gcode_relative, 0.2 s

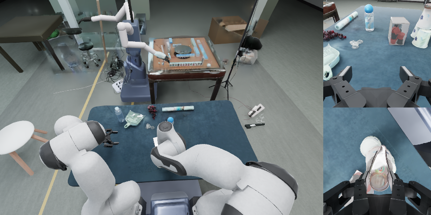R 296 15 186, -1 1 -100, -82 58 1, 36. L 428 376 132, 26 -84 -47, -96 -29 0, 85. Camera -67 17 1117, 63 2 -78, 1 -100 -2

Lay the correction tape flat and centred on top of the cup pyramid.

T1 G91 G1 X0.0 Y0.2 Z0.1 A0.0 B0.0 C0.0 S0.0
